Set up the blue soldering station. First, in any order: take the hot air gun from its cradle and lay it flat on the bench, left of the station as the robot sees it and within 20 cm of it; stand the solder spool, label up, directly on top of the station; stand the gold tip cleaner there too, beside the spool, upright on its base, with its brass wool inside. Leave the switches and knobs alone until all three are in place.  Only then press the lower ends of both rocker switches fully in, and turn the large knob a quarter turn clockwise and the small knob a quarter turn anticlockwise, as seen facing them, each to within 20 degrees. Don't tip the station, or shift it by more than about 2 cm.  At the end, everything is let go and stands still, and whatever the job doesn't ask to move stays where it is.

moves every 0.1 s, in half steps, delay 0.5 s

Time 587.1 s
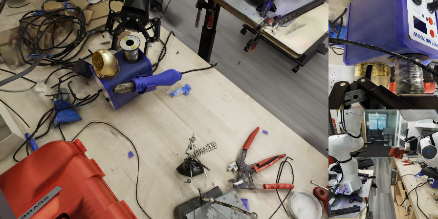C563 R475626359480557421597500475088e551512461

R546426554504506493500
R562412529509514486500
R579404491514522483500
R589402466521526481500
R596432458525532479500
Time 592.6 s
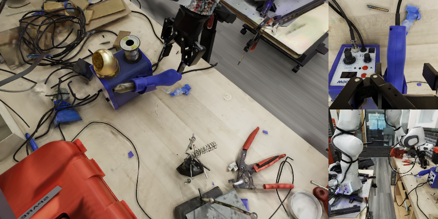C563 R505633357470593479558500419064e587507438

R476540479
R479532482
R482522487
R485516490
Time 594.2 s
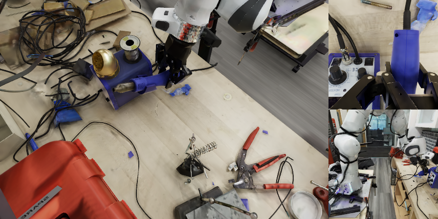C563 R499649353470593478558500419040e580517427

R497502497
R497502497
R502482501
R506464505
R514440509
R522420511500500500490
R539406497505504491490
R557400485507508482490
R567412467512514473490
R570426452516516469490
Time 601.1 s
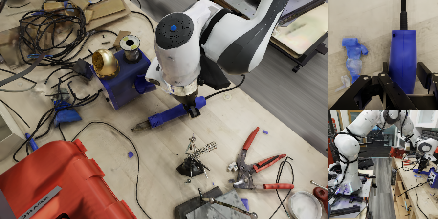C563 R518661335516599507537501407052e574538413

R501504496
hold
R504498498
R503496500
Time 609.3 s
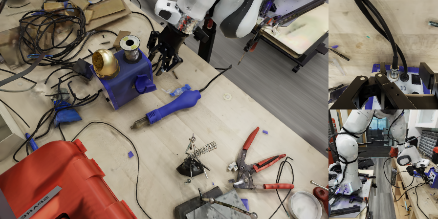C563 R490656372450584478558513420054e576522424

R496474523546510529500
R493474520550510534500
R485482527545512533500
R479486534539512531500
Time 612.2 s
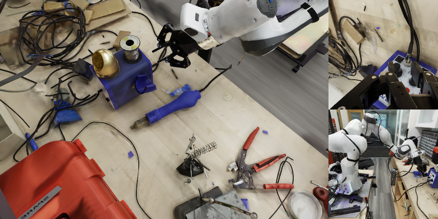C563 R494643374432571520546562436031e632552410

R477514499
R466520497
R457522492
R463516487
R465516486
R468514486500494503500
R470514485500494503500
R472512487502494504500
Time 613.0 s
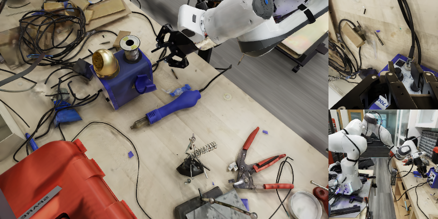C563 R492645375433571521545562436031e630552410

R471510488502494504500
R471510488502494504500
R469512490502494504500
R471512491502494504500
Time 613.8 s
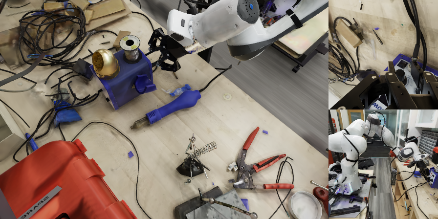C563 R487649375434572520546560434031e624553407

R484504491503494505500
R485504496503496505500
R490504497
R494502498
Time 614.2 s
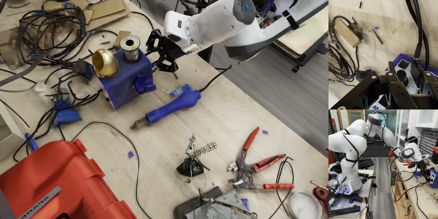C563 R485650375434572520546560434031e622554406

hold
hold
hold
hold
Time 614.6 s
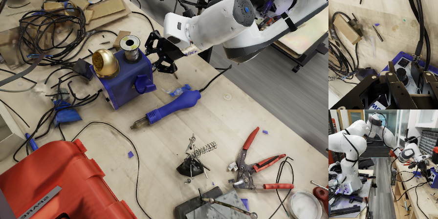C563 R484650374432571519546561436031e622555406

hold
hold
hold
hold
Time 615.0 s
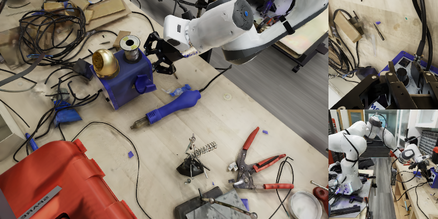C563 R483651374431570520546563437031e622557405

hold
hold
R499500502
R496502502
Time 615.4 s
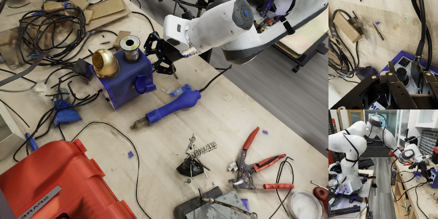C563 R483651374431570519546562436031e622557405

R496502502500500497470
R496502502500500497470
R497502500500500497472
R498502499500500497483
R498502499500500497483
R498502499500500497483
hold
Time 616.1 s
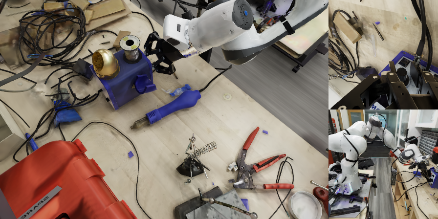C563 R483651374431570520545562436023e622557405

hold
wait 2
R500504497495500496490
R501504496492500491490
R501506496486502486490
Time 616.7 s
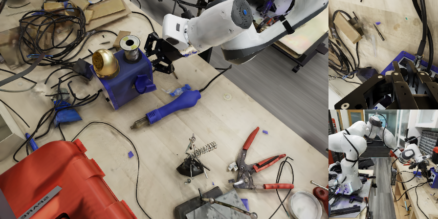C563 R483651374432571519546562436018e622557405

R502506494478502479490
R504506493472504474490
R505506491469502471490
R505506491466502472490
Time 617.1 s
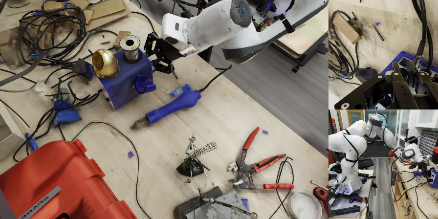C563 R483651374433572519546561435018e620555405

R505506491465502470490
R505504491466502472490
R505504491468502473490
R505502491468502476490
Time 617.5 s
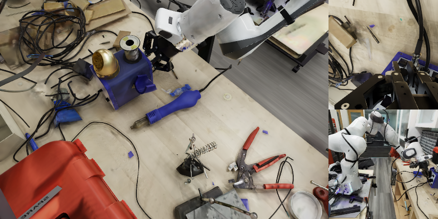C563 R483651374441579514551550430018e614547407

R505502491470500477490
R505502491471500481490
R504502493471500481490
R504500493473500482490
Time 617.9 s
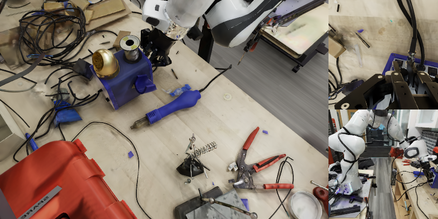C563 R483651373455589502556530423018e600532412

R504500493474500481490
R504500493473500480490
R504500493473500477490
R504500493469500474490
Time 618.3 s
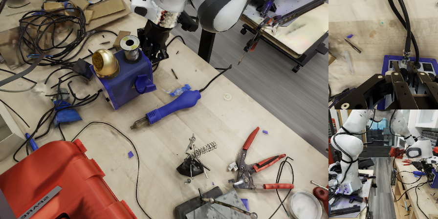C563 R484651373468594488558509419018e586523420

R506498492466502472490
R506500492465502470490
R506500492465502470490
R506500492463502469490
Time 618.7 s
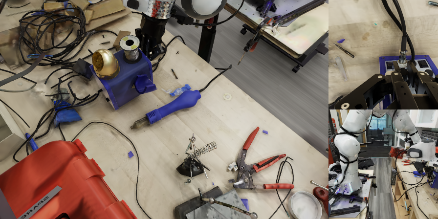C563 R484651373478594474559492419018e576518428

R509500492463502469490
R509500492463502469490
R512504492462502468490
R515508492462502468490
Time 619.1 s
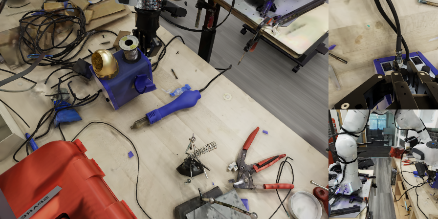C563 R484651372491591458557470423018e568516434

R516510493463502466490
R518514491463502466490
R518514491466502466490
R518516491469502469490
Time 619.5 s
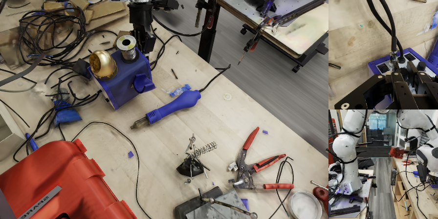C563 R483649372504581442552449432018e561517439

R518518491475502471490
R519518490482504477490
R519516490490504481490
R519516490496504483521
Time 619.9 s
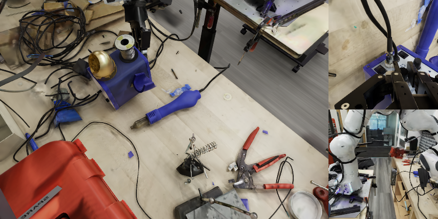C563 R483648373513568428545431443018e554519443

R519516490499504486521
R519516490499504486521
R526520488500502484512
R531528492502502486500
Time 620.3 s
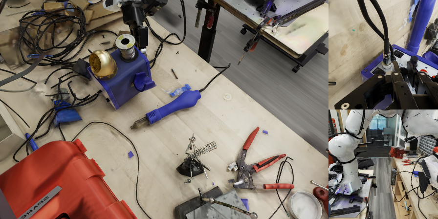C563 R483648373518557420539421453018e549523444

R529530493504502485500
R529532493503502487500
R527530496503500490500
R523526498504498493500
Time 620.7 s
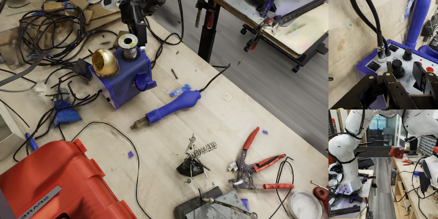C563 R481647373518555418539420455038e548523445

R513518503
R502508507
R495502509
R497492529
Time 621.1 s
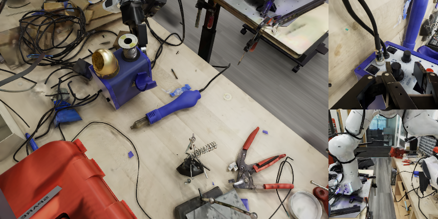C563 R483648372519554418535418454039e548523445

R498480548
R504468566505502507485
R518454575508502509485
R535450545515504523487
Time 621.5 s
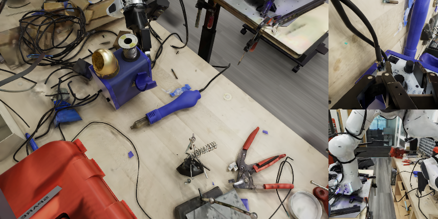C563 R485650370521554418533417454039e547525443

R544456516520506532500
R548466499521506531500
R550472484519506530500
R543480486518506528500
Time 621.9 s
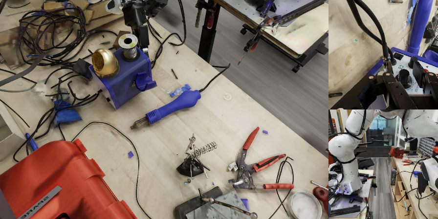C563 R484650375519555419532418452031e548523444

R535484493514506527500
R528486498513506524500
R524486502510504522500
R521486502510504522500
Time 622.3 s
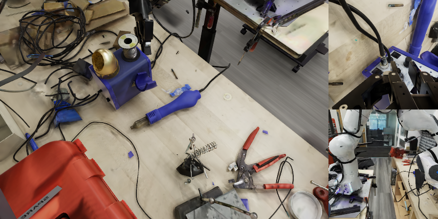C563 R486646377510563423538426444024e555516446

R520486501510502522500
R520486501512502520500
R517486504508500515500
R513484506505500512500
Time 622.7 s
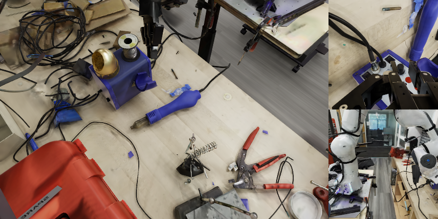C563 R490645373501569428543435437024e562512445

R508486512502498510500
R506486515502498510500
R506486515504498508500
R507486514504498508500
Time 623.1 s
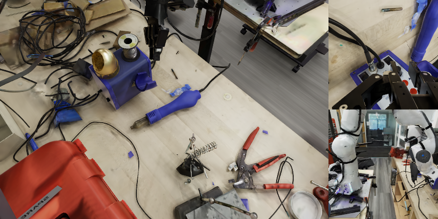C563 R492645372494573431545441433024e565511444

R508486509500498506500
R506488505
R505494504
hold
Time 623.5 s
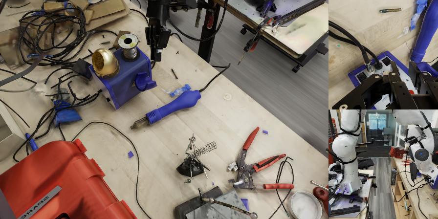C563 R493645372493573432546442433024e566510444

hold
R496504499
R496504499
R496504499
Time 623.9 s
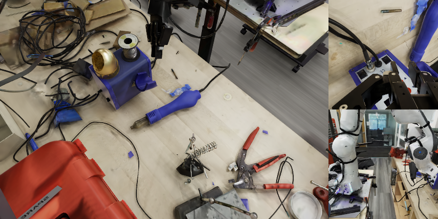C563 R494643373491573433548444433024e567509446

R497504497
R497504497
R497504497
R497504497
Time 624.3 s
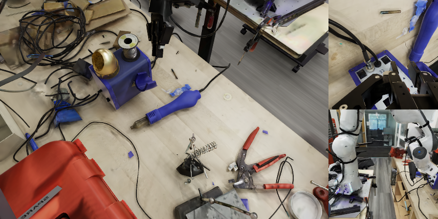C563 R494642373491573433548444433024e568508446

R497504497
R491512489
R486520480500496500500
R481528473500494500500
R478532471500492500500
R481528476500492500500
R482524477500492500500
R486520480500492500500
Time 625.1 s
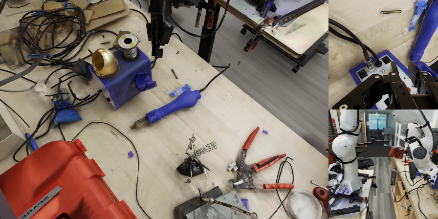C563 R494643373491573433548444433024e567509446

R487516481498492499500
R489516483498492499500
R490512487500494497500
R492514488501494498500
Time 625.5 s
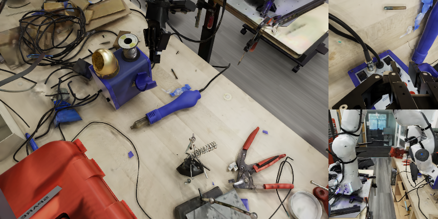C563 R492646370492574433550445433024e565512443

R493512486501492498500
R496510489501492498500
R496508492500494497500
R500506494
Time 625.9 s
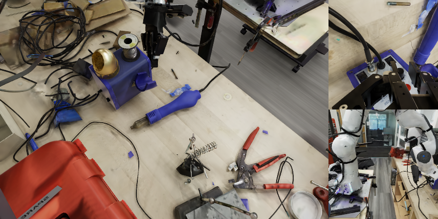C563 R490648368493573432551444434024e563514441

R500504497
R500502497
R501500496
hold
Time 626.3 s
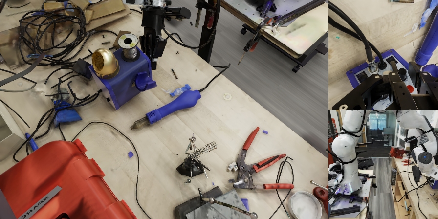C563 R489650367493573433552445435024e562515440

hold
hold
hold
hold
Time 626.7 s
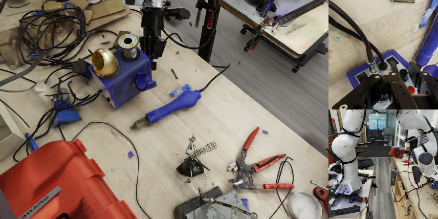C563 R489650367494573432552444435024e562516439

R500502500
R500502497
R500502497500500500477
R500502497500500500477
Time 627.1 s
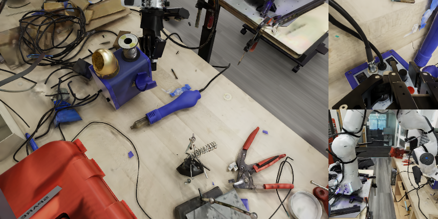C563 R489650366495573432553444436024e561516439

R501502498500500500480
R500502500502500501488
R500502500502500501488
R500502500502500501488
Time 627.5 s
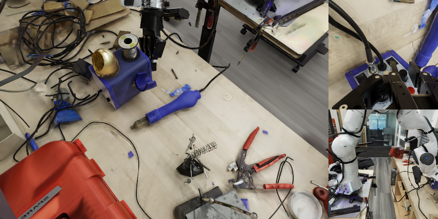C563 R489650366496573432552444436022e561516439

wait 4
R499502502506500505490
R497504503514498509490
R496504505522498514490
R496504505530498517490
R495504506534498521490
R494504508537498524490
R494504508537500524490
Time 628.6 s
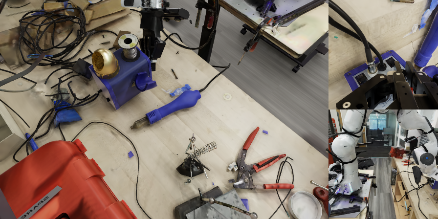C563 R489651366496574433553444436013e562516439

R494504508537500524490
R494502508536500523490
R494502508534500521490
R494502508530502520490
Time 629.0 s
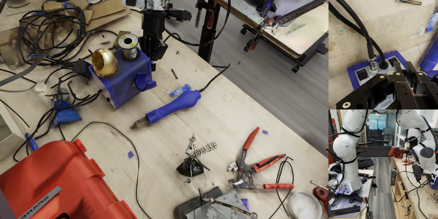C563 R489651366490582443558458430013e565516437

R495502506527502518490
R495500506524502518490
R495500506523502517490
R495500506523502517490
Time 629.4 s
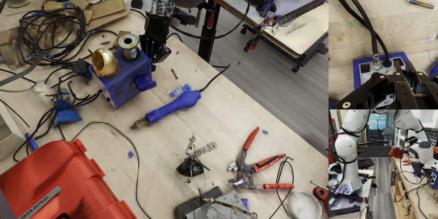C563 R488651367481589460563480425013e570517433

R495500506523502517490
R495500506523502517490
R495498506523502517490
R496498505523502517490
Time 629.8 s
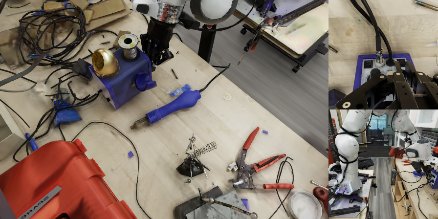C563 R488651367473592472564496424013e577518427

R496498505523504517490
R496498505527504518490
R496498505529504519490
R496496505530504520490
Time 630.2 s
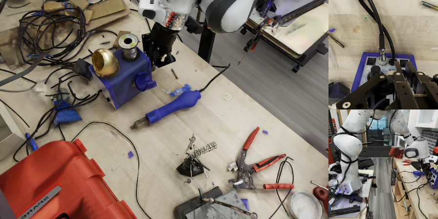C563 R488651367465592483564510424013e585522421

R496496505532504521490
R496496505535504524490
R496496505535504524490
R497496503535504527490
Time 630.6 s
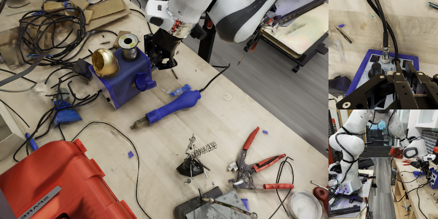C563 R488651368456590494562525426013e596528415

R497494503536504528490
R497494503536504528490
R497494503535504530490
R499496502534504528490
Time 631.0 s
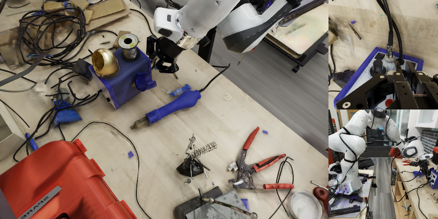C563 R487651368446584507558543431013e609539409

R500498500532504527490
R501498498527504523490
R501500498524504521490
R503502497515504513490
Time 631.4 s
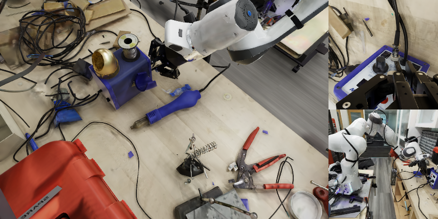C563 R487650368435573521551562440013e620553406

R503502497508504506490
R503504497502504501526
R503504497498504499526
R503504497497504497525
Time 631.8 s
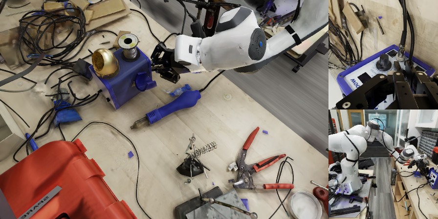C563 R487650369426559531541577452013e627566405

R502502504498506496515
R500500513498506496505
R498500514498506496500
R498498512498504496500
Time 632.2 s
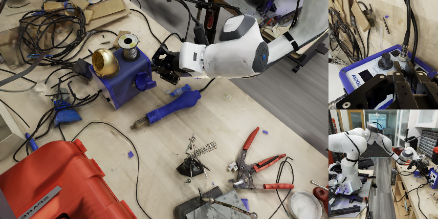C563 R487650368422553534537582457018e630572406

R499498507
R503498503
R506498500
R507500498
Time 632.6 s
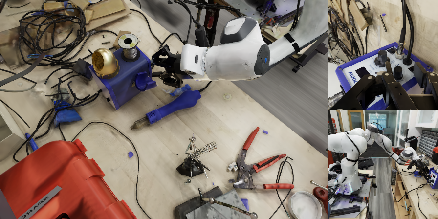C563 R487651367423553534537582456039e629573406

R506500500
R524490499
R541480498
R562468498497500497540
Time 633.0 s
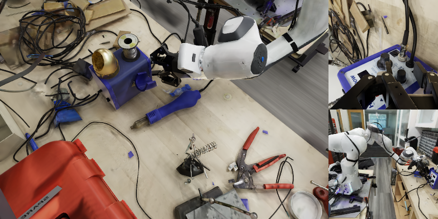C563 R486650368423554535536582455039e629572405

R577454502495498496540
R564450515481496489540
R546454529467496480537
R525458539458494472527
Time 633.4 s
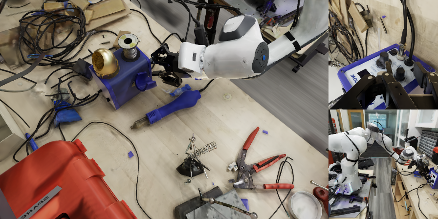C563 R488650368424555535537581454039e629571406

R512462544453492468518
R511462546452490467508
R516466540452490467500
R518476528461490472500
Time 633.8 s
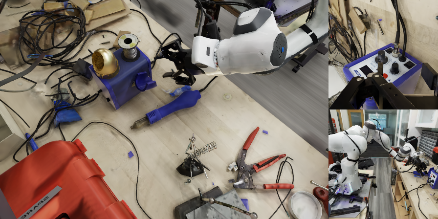C563 R496645366426559532540577450066e634564409

R520486517470490477500e426370553
R520494504480492486500
R515498497488492492500
R508500496494492498500
